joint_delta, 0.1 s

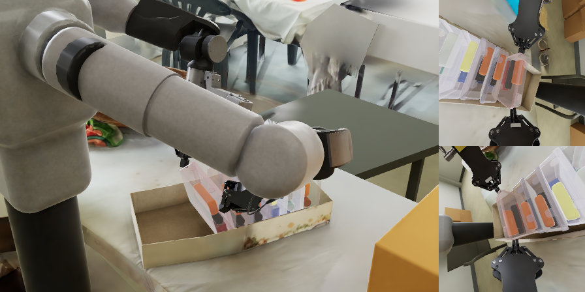R joints 56 68 -86 -93 59 43 57, 287 -187 117, -27 64 -72, 64 -43 -63, 0. L joints -74 19 98 -80 -37 57 -65, 322 -10 122, -40 -19 -90, -91 -2 41, 0. Camera -326 -899 818, 55 66 -51, 76 -64 0

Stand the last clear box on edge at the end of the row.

R499471499538497481521500 L491470525543471464499500
